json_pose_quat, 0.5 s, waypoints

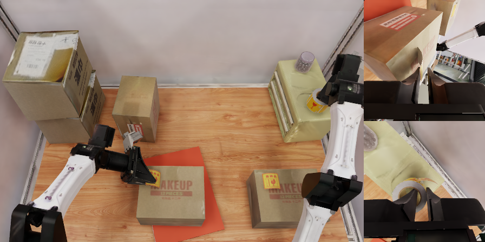R 521 -486 242, 52 -45 -72, -65 -76 1, 21. L 271 98 167, -2 -88 -48, 1 -48 88, 13. Camera -6 -5 1027, 49 1 -87, 0 -100 -1
{"right": {"position": [0.521, -0.486, 0.242], "rotation": [0.132, 0.872, -0.319, 0.348], "gripper": 0.021}, "left": {"position": [0.271, 0.098, 0.167], "rotation": [0.512, 0.859, 0.000, -0.011], "gripper": 0.013}}

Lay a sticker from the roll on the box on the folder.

{"right": {"position": [0.522, -0.486, 0.218], "rotation": [0.134, 0.881, -0.319, 0.323], "gripper": 0.038}, "left": {"position": [0.269, 0.110, 0.162], "rotation": [0.395, 0.919, 0.016, -0.010], "gripper": 0.036}}
